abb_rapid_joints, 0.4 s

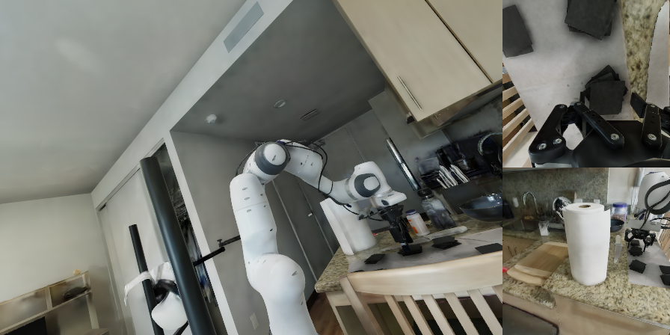R joints -3 5 3 -126 1 132 66, 547 5 26, 0 2 -100, 92 39 1, 74. Camera -203 -599 346, 41 89 22, 87 -31 -38
MoveAbsJ [-3.2,5.4,3.4,-125.8,0.7,131.9,65.6], vmax, fine, tool0;
g_MoveTo 74.1;

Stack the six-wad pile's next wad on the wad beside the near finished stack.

MoveAbsJ [-3.5,5.7,3.7,-125.2,-0.7,131.0,67.3], vmax, fine, tool0;
g_MoveTo 73.6;
